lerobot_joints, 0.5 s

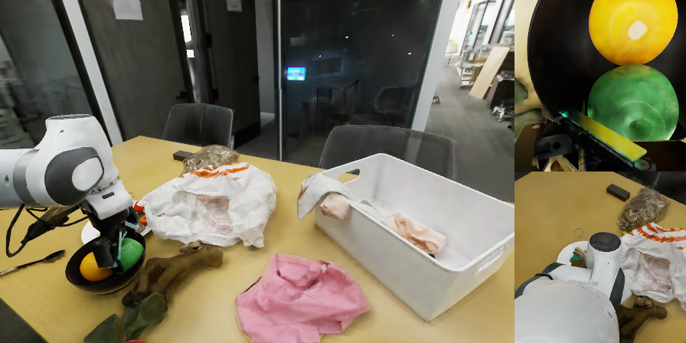R joints 12 -7 7 -150 0 143 86, 405 146 58, 1 0 -100, 92 38 1, 88. Camera 108 -323 510, 82 33 -47, 35 -94 -5
{"j1.pos": 12.5, "j2.pos": -7.1, "j3.pos": 7.4, "j4.pos": -149.8, "j5.pos": 0.2, "j6.pos": 143.1, "j7.pos": 86.5, "grip.pos": 100}

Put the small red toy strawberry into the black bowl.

{"j1.pos": 14.1, "j2.pos": -7.6, "j3.pos": 8.2, "j4.pos": -134.8, "j5.pos": -1.2, "j6.pos": 125.8, "j7.pos": 74.3, "grip.pos": 100}
